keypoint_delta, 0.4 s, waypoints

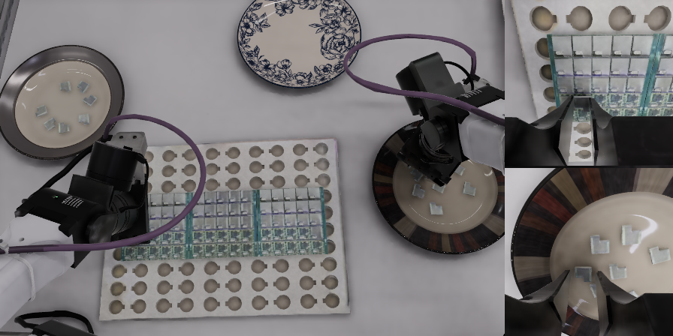R 206 825 316, 19 94 28, 77 4 -64, 29. L -241 811 220, 0 93 37, 100 0 2, 16. Camera 854, -7 93 36, 100 8 0

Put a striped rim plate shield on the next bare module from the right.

R500505499498501502506500497 L500505498495503495504503495
